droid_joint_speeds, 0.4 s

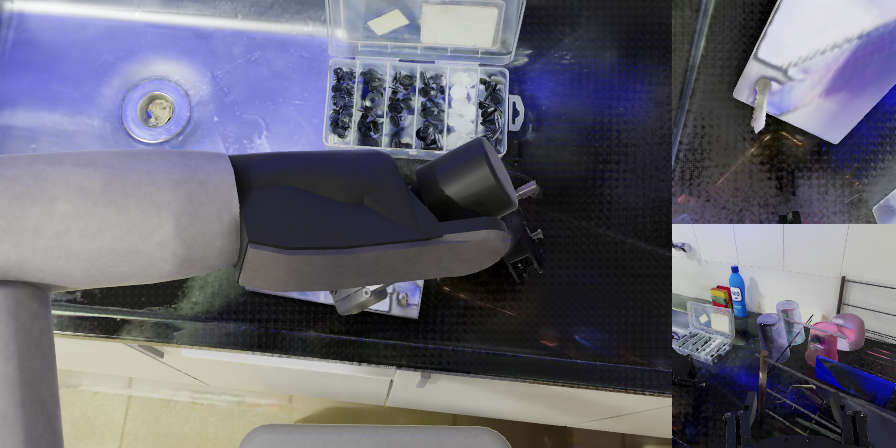R joints -50 29 92 -123 53 44 65, 258 -439 240, 90 33 -27, 34 -94 -1, 70. L joints -105 6 111 -90 60 -47 -15, 378 -144 21, 15 -38 -91, 93 38 0, 4. Camera 157 9 861, 27 4 -96, 2 -100 -4

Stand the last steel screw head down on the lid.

[0.00, 0.00, 0.00, 0.00, 0.00, 0.00, 0.00, 0.00, -0.02, -0.02, -0.01, 0.08, -0.22, -0.08, -0.05, 0.97]
